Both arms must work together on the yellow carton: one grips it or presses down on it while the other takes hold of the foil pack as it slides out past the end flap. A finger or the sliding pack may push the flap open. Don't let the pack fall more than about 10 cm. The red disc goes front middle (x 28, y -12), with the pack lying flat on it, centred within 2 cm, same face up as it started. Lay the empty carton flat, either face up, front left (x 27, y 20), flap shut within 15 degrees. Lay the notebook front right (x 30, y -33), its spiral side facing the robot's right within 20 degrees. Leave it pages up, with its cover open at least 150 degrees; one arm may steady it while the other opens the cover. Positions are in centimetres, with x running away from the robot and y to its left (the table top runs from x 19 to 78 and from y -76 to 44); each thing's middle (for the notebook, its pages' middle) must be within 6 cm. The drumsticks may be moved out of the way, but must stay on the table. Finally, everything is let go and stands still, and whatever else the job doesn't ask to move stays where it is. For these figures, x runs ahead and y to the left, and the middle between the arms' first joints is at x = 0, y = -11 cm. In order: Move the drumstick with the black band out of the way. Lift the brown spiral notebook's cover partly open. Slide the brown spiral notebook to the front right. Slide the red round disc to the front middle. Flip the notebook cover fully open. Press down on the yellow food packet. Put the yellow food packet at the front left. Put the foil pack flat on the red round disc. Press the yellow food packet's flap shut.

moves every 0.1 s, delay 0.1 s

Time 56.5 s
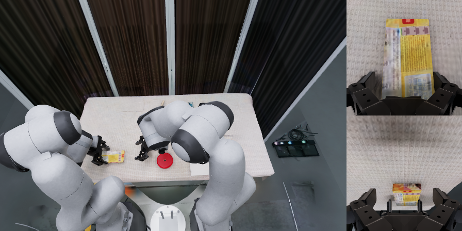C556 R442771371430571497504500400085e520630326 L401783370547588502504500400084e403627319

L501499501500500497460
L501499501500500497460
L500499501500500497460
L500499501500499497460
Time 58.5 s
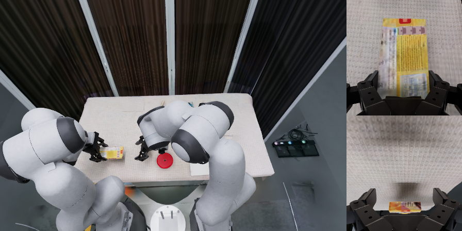C556 R442771371430571497504500400085e520630326 L402772370550587502504500400068e409622310

L500502502
L500502502
L500502502
L500502502
L500502502
L500502502
L500502502
L500502502
L500502502
L500502502
L500501502
hold
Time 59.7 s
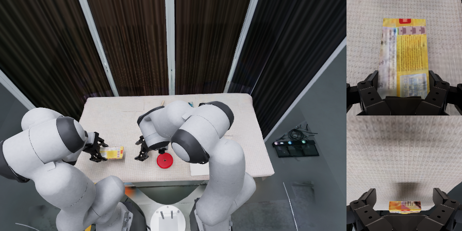C556 R442771371430571497504500400085e520630326 L402773370550587502504500400068e409623311

hold
hold
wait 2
L505494500499501508490
L510489500499502516490
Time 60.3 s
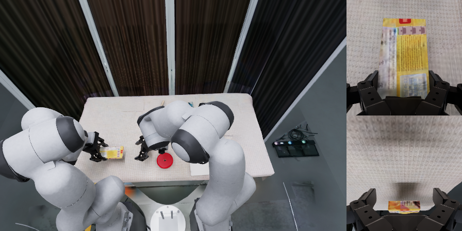C556 R442771371430571497504500400085e520630326 L402773370550587502504500400068e409623311

L514484500499502523490
L517479498500501527490
L515478495501500529490
L510478492502499530490
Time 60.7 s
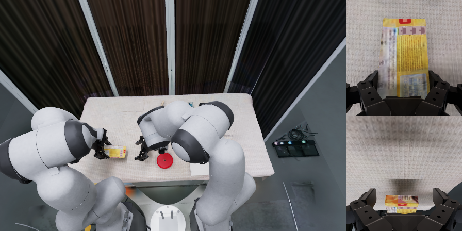C556 R442771371430571497504500400085e520630326 L406771373534594498501497400068e415621307

L506479491502498528490
L503480491502498526490
L502479492503498524490
L501478493503498523490
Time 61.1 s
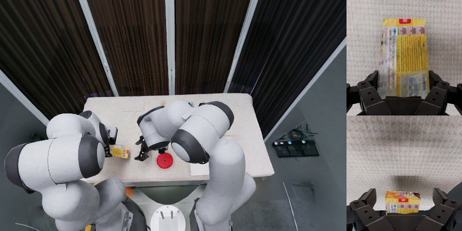C556 R442771371430571497504500400085e520630326 L410766372509600496500496400068e426619298

R494506500 L499478494503498521490
R490510499 L497479493503498519490
R486514499 L495482492502498516490
R488512499 L492486491501498512490
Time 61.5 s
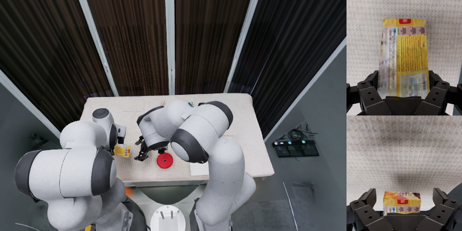C556 R441772372430571496504499400085e519631327 L413761373491600497500497400068e434619291

R488512499 L491488492501498511490
R489510499 L491490492501497510490
R489510499 L492490493501498509490
R490509499 L493490493501498509490
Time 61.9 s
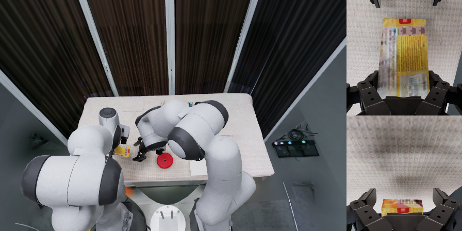C556 R439775371429571495504498400085e517633329 L414759372483598498501498400068e439620287

R490509499503500500500 L493490493501498509490
R491510500503500500500 L493490493501498509490
R492508500503500499500 L492491494501498508490
R494506500503500499500 L491492495501498506490
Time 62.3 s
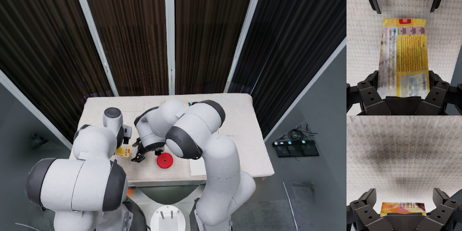C556 R436777371429570495505497400085e515635331 L415757372477597498501498400068e442621285

R496504500503500499500 L491494495501498505490
R497503499503500499500 L490495495500498504490
R498502499503500499500 L491496495500498504490
R498502499503500499500 L491496495500498504490
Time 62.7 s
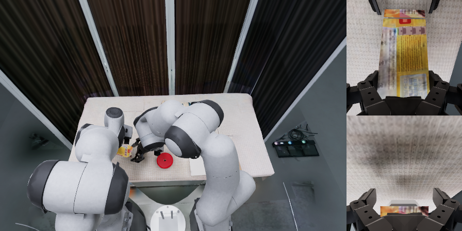C556 R435777371429570495505497400085e514636332 L414756372475597497501498400068e443621283

R499502499503500499500 L493496496501499503490
R500502500 L495497497
L497499497
R501501501 L499500498
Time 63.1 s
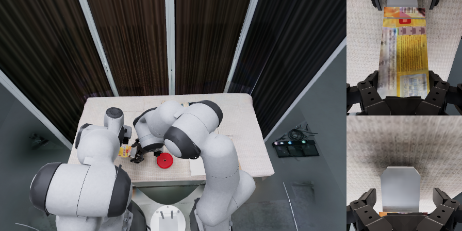C556 R435778371429570496505500400085e514636331 L413755371473596498503498400068e445622282

R501500502
L501501500
L502502501
L502501501
L502501501
L502501501
L502501501
L502501501
L502501501
L502501501
L502501501
L502501501
L502501501
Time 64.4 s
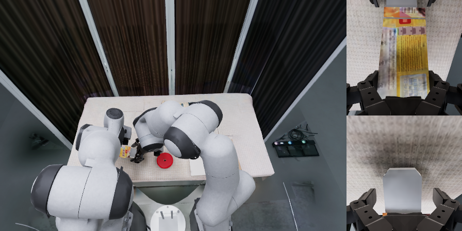C556 R435778371429571497505500400085e514636331 L412755370472596498503498400068e445622281

L502501501
L502501501
L502501501
L502501501
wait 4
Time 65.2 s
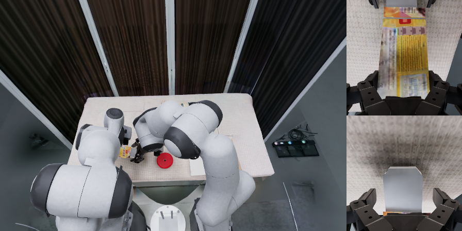C556 R435778371429571497505500400085e514636331 L412755370472596497503498400068e445622282

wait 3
R504504501
R509509502
R508508502
R506506501
R503503499
hold
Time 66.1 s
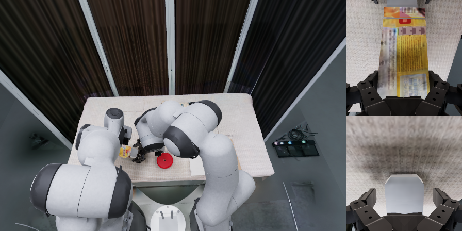C556 R437780372430572497504500400085e513637332 L413755371473596498502498400068e445622282

R500499499501499501460
R500500500500500501460
R501500500500500501460
R501500500500500501460
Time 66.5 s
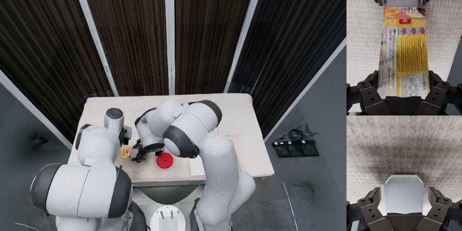C556 R437780372430571497505500400067e513637333 L413755371473596498503498400068e445622282

R501500499500500500460
R501500499500501500460
R500500498500501500460
R500500498500500500460
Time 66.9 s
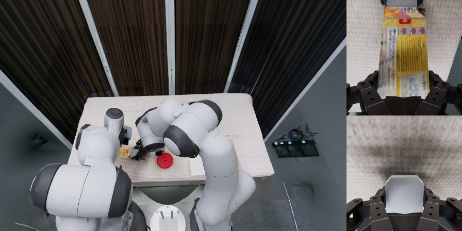C556 R437780372429571497505500400048e513637333 L413755371473596498503499400068e445622282

R500500498500500500460 L490490499
L481481499
L472472498
L467464497
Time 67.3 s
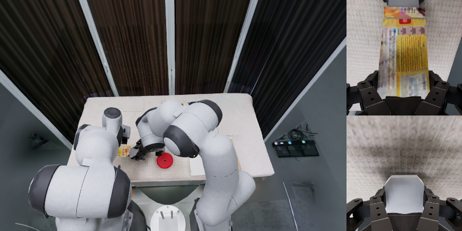C556 R437780372429570497504500400048e513637333 L411754371474597499504499400068e444622281

L465460495
L465459494498501502490
R505493499500500492490 L471478486498502495490
R509485499500500484490 L478497479498502488490
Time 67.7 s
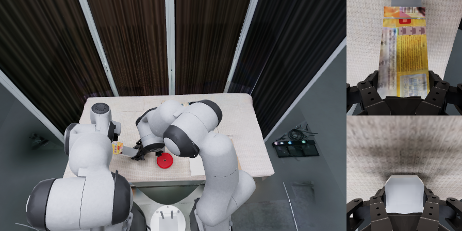C556 R437780372429571497504500400048e513636332 L401745371475597499504500400068e445623275

R513478499500500477490 L483514473498502482490
R512469500501501474490 L486525469498502478490
R515466500502503474490 L489530470499503477490
R518468499503505476490 L491532473500503476490
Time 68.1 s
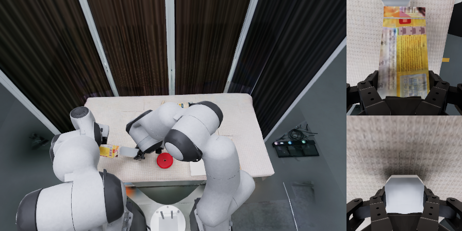C556 R441778371446584494507498400048e514634328 L395748364492600499505499400068e440622274

R517474499503506481490 L494523484500503483490
R528483496502509483490 L499526490501503484490
R538489494502512482490 L504529496501503484490
R535492496502511486490 L505526498501503486490
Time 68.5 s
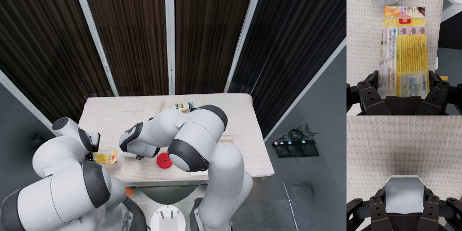C556 R447773369465593495504497400048e516629320 L394755358513599500505499400068e432620278

R537492494503512486490 L506532500500503485490
R537491492503513485490 L508536503501503483490
R530490494503511487490 L507531506501503485490
R528490492502511488490 L506534507500503486490
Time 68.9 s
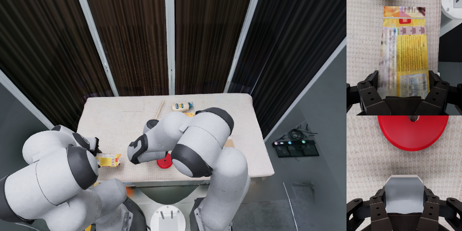C556 R458775367479598497495496400048e518627316 L397763356527596501505499400068e424618286

R525489492502511489490 L505533508500503487490
R524490493501511490490 L504531509501503488490
R518489495502509493490 L502526508501503490490
R508489498502506496490 L501523508501503492490
